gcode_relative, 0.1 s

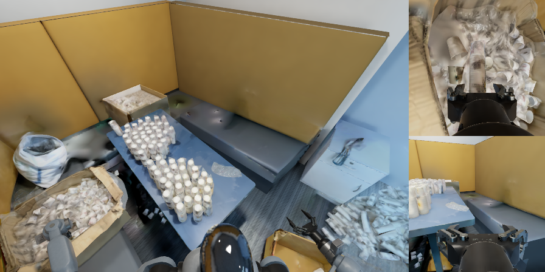R 296 -457 141, 89 37 -28, 38 -92 0, 103. L 267 902 -33, 25 43 -87, 76 47 45, 73. Camera -43 57 1143, 68 -1 -73, 0 -100 0

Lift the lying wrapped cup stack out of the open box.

T2 G91 G1 X0.2 Y8.2 Z-10.9 A-0.3 B2.4 C0.2 S72.5
